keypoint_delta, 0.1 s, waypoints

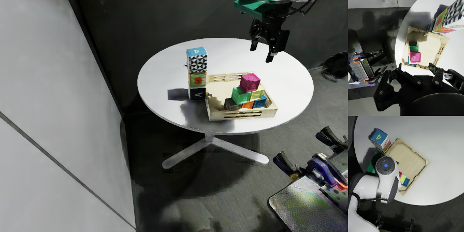R 276 299 562, -3 100 0, -24 0 97, 88. Camera 568, -6 71 70, 100 9 0

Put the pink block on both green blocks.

R500499501507499500509501500
